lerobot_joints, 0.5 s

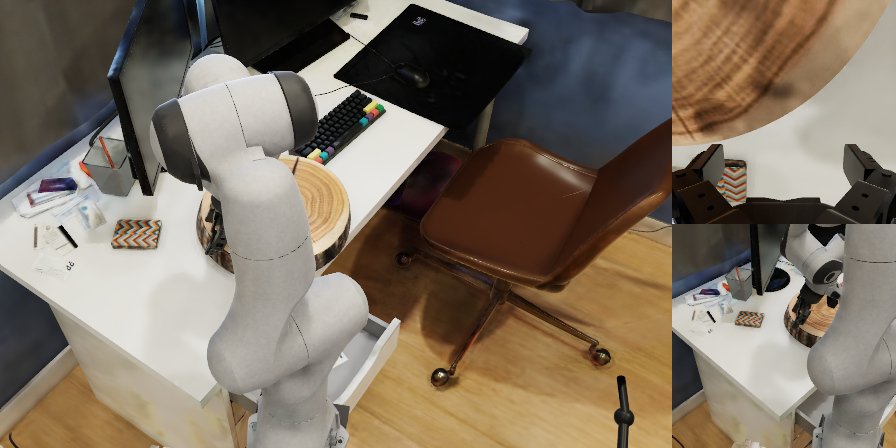R joints 43 12 -12 -144 61 147 5, 374 270 98, -12 43 -89, -96 -28 0, 85. Camera -575 -172 1304, 64 11 -76, 18 -98 0
{"j1.pos": 42.7, "j2.pos": 11.6, "j3.pos": -12.4, "j4.pos": -144.2, "j5.pos": 60.9, "j6.pos": 147.4, "j7.pos": 4.8, "grip.pos": 100}

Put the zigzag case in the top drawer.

{"j1.pos": 43.0, "j2.pos": 18.3, "j3.pos": -9.7, "j4.pos": -135.8, "j5.pos": 68.3, "j6.pos": 147.4, "j7.pos": 7.0, "grip.pos": 100}
